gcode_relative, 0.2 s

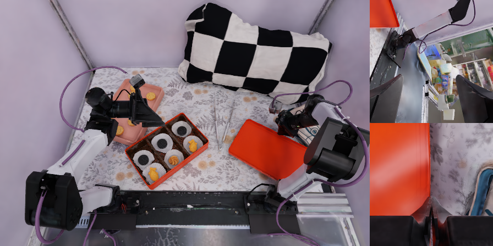R 297 -392 58, 28 41 -87, 83 -55 1, 2. L 211 105 310, 0 -100 0, -34 0 94, 69. Camera -123 11 857, 51 2 -86, 1 -100 -2

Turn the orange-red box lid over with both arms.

T1 G91 G1 X24.1 Y3.6 Z30.2 A-0.4 B-1.9 C-2.8 S0.0
T2 G91 G1 X0.0 Y0.0 Z0.0 A0.0 B0.0 C0.0 S69.8
